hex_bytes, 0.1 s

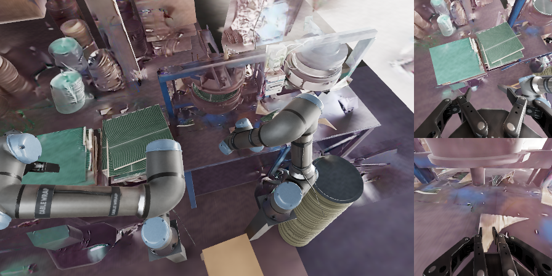R 182 1263 832, -27 67 70, 93 0 36, 28. L -578 746 340, 2 95 31, 100 0 -4, 88. Camera 1261, 0 85 53, 100 0 0

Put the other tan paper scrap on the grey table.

7E27ED7DE7F67FF805AF5800800800800800800006
